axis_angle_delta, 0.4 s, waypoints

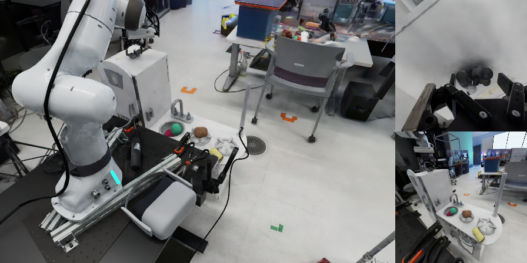R 660 429 410, 1 24 -97, -86 49 11, 77. Camera -253 -527 984, 63 38 -67, 51 -86 0

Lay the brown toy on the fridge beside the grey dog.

position: -0.2 -2.6 6.3; rotation: 0.76 0.63 -0.16 0.3; gripper: 7.7
